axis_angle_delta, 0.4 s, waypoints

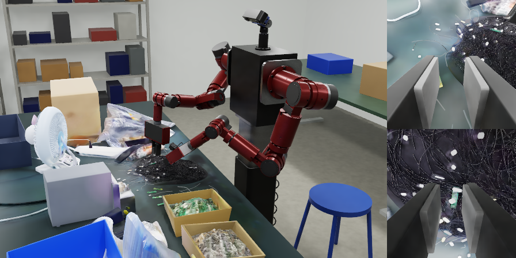R 467 -178 67, 8 3 -100, -37 93 0, 19. L 482 95 139, 47 -61 -63, -79 -61 0, 21. Camera 945 1676 884, -32 -88 -34, -94 34 0

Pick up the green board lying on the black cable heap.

right position: 0.3 0.8 -0.4; rotation: 0.09 0.24 -0.97 6.1; gripper: 1.8
left position: -4.4 -4.9 3.4; rotation: 0.07 0.00 -1.00 26.5; gripper: 2.1
